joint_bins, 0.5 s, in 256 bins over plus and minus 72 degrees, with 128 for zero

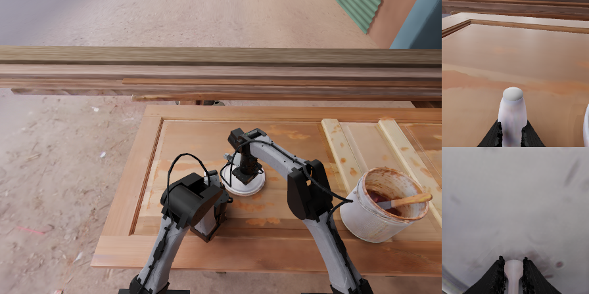R joints 31 144 127 -73 0 -14, 416 -18 17, 0 -1 -100, 71 -71 1, 15. L joints -34 132 39 81 -49 -9, 423 134 30, 95 25 -15, 26 -97 0, 12. Camera -85 70 809, 65 1 -76, 2 -100 0

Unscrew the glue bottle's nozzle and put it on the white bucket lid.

128 128 128 128 129 127 93 128 128 128 129 129 128 107
